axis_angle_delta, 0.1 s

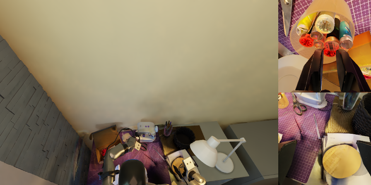R 164 -272 198, 74 35 -58, 39 -92 -5, 82. L 355 76 63, 24 26 -94, -92 37 -14, 16. Camera -88 -34 1122, 69 0 -72, -3 -100 -3

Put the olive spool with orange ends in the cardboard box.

right position: 0.0 0.0 0.0; rotation: -0.97 -0.21 -0.10 0.1
left position: -0.1 0.0 1.5; rotation: -0.45 -0.62 -0.65 0.1; gripper: 0.0
